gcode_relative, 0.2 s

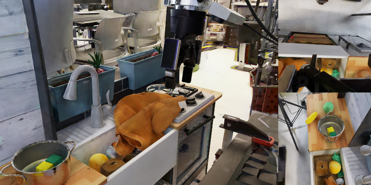R 472 -94 226, 0 16 -99, -12 98 15, 89. Camera 198 387 430, 58 -72 -37, -78 -63 0

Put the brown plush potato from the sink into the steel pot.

G91 G1 X13.6 Y3.5 Z-22.6 A-0.6 B-0.1 C-0.1 S88.5
